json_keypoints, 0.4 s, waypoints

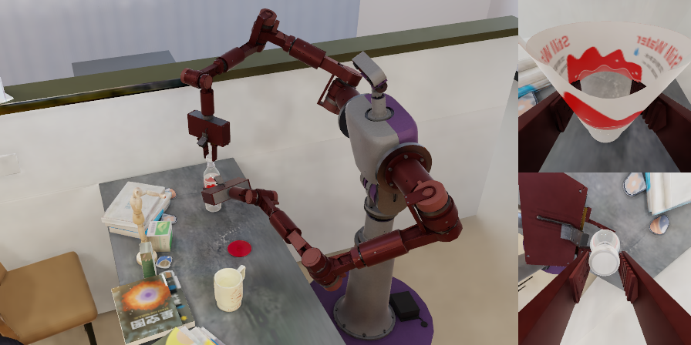R 563 -297 246, 0 1 -100, 66 -75 -1, 31. L 564 -299 100, 34 -85 -41, -93 -37 0, 53. Base. Camera 763 1389 1327, -18 -80 -56, -98 22 0
{"right": {"points": [562.9, -298.4, 366.2, 546.8, -278.0, 246.4, 580.1, -316.1, 246.1]}, "left": {"points": [522.9, -197.4, 149.7, 529.8, -312.5, 100.3, 597.3, -285.4, 100.2]}, "base": [0.0, 0.0, 0.000]}

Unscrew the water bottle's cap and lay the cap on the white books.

{"right": {"points": [692.8, -321.7, 314.4, 687.0, -283.4, 199.2, 697.7, -319.7, 193.0]}, "left": {"points": [506.7, -155.5, 155.3, 520.9, -267.7, 105.3, 576.1, -244.9, 105.4]}, "base": [0.0, 0.0, -0.001]}
